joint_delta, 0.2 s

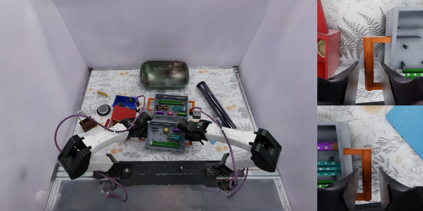R joints 56 76 45 -46 27 60, 176 -137 60, 50 -9 -86, -12 -99 3, 35. L joints -46 72 41 -36 -18 -35, 198 150 58, 49 -5 -87, -12 -99 0, 35. Camera -196 38 975, 54 1 -84, 0 -100 -1

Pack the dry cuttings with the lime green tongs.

R500495507490481498501 L502496507485496498501
